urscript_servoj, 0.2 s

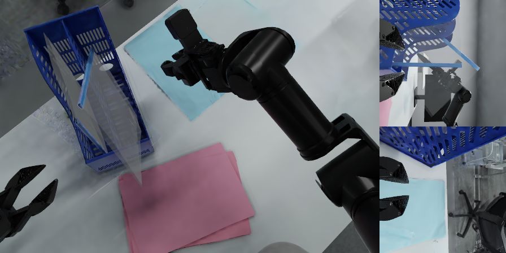R joints -43 -14 25 -85 -42 73 -16, 637 -97 141, 60 22 -77, 34 -94 0, 22. L joints -24 38 -38 -39 71 -40 -89, 457 262 168, 36 -92 17, -93 -37 0, 40. Camera 198 23 1006, 28 -11 -95, -36 -93 0
servoj([-0.7517, -0.2409, 0.4402, -1.4870, -0.7402, 1.2685, -0.2769]) # right
rq_move(195) # right
servoj([-0.4134, 0.6568, -0.6557, -0.6734, 1.2379, -0.7011, -1.5535]) # left
rq_move(145) # left

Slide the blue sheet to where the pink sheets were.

halt
